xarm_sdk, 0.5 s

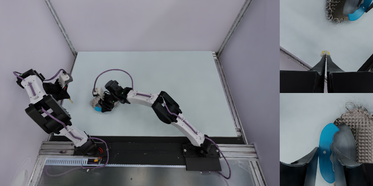R 246 273 39, -15 82 -56, 98 4 -20, 27. L 267 449 165, 37 -49 -79, -79 -62 2, 1. Camera -171 14 939, 51 2 -86, 2 -100 -2
right.set_servo_cartesian([245.8, 273.0, 38.7, -159.9, -53.7, 76.1])
right.set_gripper_position(274)
left.set_servo_cartesian([267.3, 449.1, 164.9, 178.9, -37.9, -51.3])
left.set_gripper_position(14)

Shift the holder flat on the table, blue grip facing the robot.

right.set_servo_cartesian([212.3, 268.5, 22.3, -168.2, -52.2, 82.1])
right.set_gripper_position(2)
left.set_servo_cartesian([267.1, 448.9, 164.9, 178.8, -37.9, -51.2])
left.set_gripper_position(0)
